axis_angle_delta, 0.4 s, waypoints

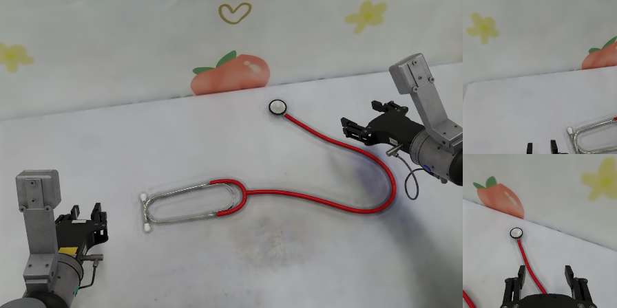R 529 -213 117, 76 29 -58, 36 -93 1, 58. L 434 264 106, 79 -10 -61, -13 -99 -1, 27. Camera 131 82 827, 45 -7 -89, -16 -99 0

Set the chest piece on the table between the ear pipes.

right position: 6.8 10.6 -6.2; rotation: -0.17 0.50 0.85 5.0; gripper: 5.7
left position: -2.6 -7.4 -5.3; rotation: -0.04 0.08 1.00 7.8; gripper: 2.7
